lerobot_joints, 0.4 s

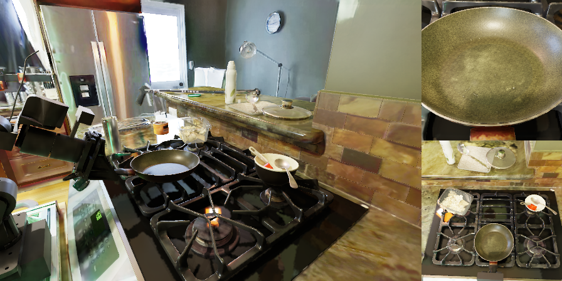R joints 3 32 18 -15 5 1, 238 1 99, 87 -3 -49, -1 -100 3, 26. Camera 173 -548 381, 53 77 -36, 82 -57 -1
{"j1.pos": 3.5, "j2.pos": 31.8, "j3.pos": 17.5, "j4.pos": -15.3, "j5.pos": 4.6, "j6.pos": 0.5, "grip.pos": 35}

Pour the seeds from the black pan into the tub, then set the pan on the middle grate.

{"j1.pos": 0.1, "j2.pos": 28.7, "j3.pos": 12.2, "j4.pos": -8.7, "j5.pos": 0.2, "j6.pos": 0.8, "grip.pos": 0}
